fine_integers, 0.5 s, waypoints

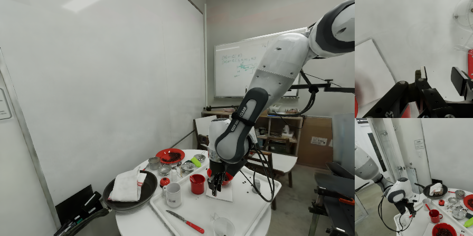R 567 18 143, 1 8 -100, 19 98 8, 36. Camera 392 565 649, 54 -80 -25, -84 -55 -6
56689,1760,14332,-2958,-31248,-1194,3612

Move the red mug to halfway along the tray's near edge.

68569,-9946,14008,-2314,-31334,-248,3614
